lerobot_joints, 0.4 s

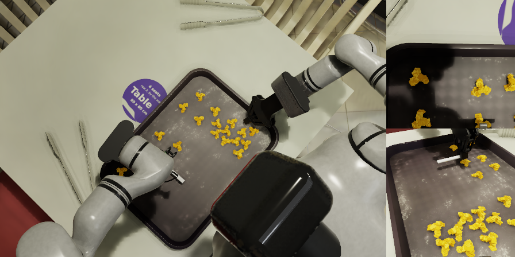R joints -22 109 -89 -80 -104 -72 73, 171 -199 14, 26 62 -74, 92 -38 0, 0. L joints -68 -105 157 77 114 62 -267, 258 35 31, 0 -6 -100, 0 -100 6, 8. Camera 142 55 1017, 12 -14 -98, -75 -66 0
{"right_j1.pos": -21.7, "right_j2.pos": 108.7, "right_j3.pos": -89.3, "right_j4.pos": -80.3, "right_j5.pos": -104.3, "right_j6.pos": -72.0, "right_j7.pos": 72.6, "right_grip.pos": 0, "left_j1.pos": -68.3, "left_j2.pos": -104.8, "left_j3.pos": 157.3, "left_j4.pos": 77.2, "left_j5.pos": 113.7, "left_j6.pos": 62.1, "left_j7.pos": -267.3, "left_grip.pos": 12}

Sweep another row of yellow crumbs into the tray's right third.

{"right_j1.pos": -21.7, "right_j2.pos": 108.7, "right_j3.pos": -89.3, "right_j4.pos": -80.6, "right_j5.pos": -104.5, "right_j6.pos": -72.0, "right_j7.pos": 72.7, "right_grip.pos": 0, "left_j1.pos": -63.1, "left_j2.pos": -97.0, "left_j3.pos": 158.3, "left_j4.pos": 80.6, "left_j5.pos": 112.6, "left_j6.pos": 61.1, "left_j7.pos": -261.8, "left_grip.pos": 0}
